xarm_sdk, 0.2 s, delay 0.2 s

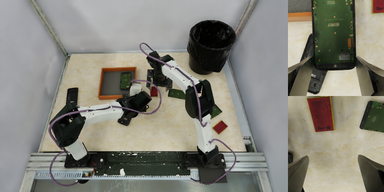R 383 -85 102, 24 0 -97, -6 -100 -2, 85. L 290 47 82, 72 2 -69, -1 -100 -3, 70. Camera -154 -39 966, 49 4 -87, 1 -100 -4
right.set_servo_cartesian([382.9, -85.2, 102.1, -178.8, -13.6, -3.9])
right.set_gripper_position(839)
left.set_servo_cartesian([289.6, 46.6, 82.0, -177.3, -46.2, -2.5])
left.set_gripper_position(694)

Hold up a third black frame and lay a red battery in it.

right.set_servo_cartesian([456.3, -55.7, 40.5, -179.9, -13.1, 2.6])
right.set_gripper_position(850)
left.set_servo_cartesian([380.1, 140.2, 84.1, -179.0, -46.9, -2.6])
left.set_gripper_position(574)
